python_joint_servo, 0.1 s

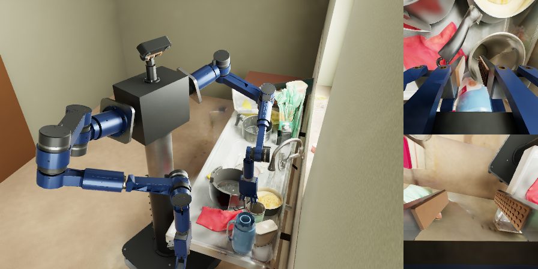R joints -3 34 -94 -81 -74 18, 489 -364 417, 0 0 -100, -53 85 0, 73. L joints 14 76 -64 98 -65 4, 437 142 251, 8 3 -100, 93 35 8, 24. Torso joints 306. Base. Camera 947 -798 1397, -54 62 -56, 75 66 0
right.servo_j([-0.060, 0.587, -1.642, -1.414, -1.286, 0.322])
right.gripper.move(0.073)
left.servo_j([0.247, 1.327, -1.117, 1.715, -1.135, 0.070])
left.gripper.move(0.024)
torso.move(0.306)
base.move(0.000, 0.000, 0.000)

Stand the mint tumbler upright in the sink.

right.gripper.move(0.075)
left.servo_j([0.256, 1.331, -1.112, 1.719, -1.133, 0.071])
left.gripper.move(0.007)
